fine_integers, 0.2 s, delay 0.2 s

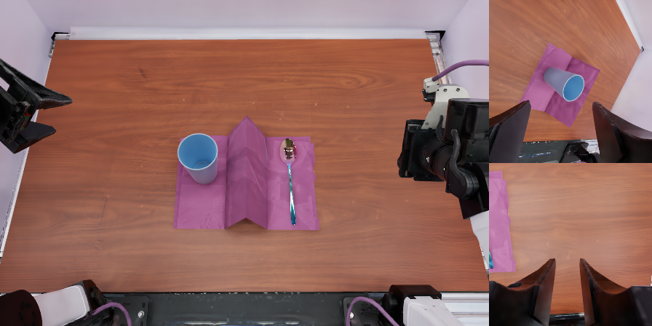R 270 -309 218, 62 -4 -79, -4 -100 2, 26. L 317 328 312, 64 -27 -72, 45 -62 64, 64. Camera 1 2 851, 38 0 -92, 0 -100 0
27017,-30928,21824,29375,-527,10168,2597,31661,32805,31237,23255,9279,7234,6387

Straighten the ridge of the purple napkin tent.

26723,-30581,22310,29632,63,10251,2600,31661,32797,31238,23251,9267,7225,6388
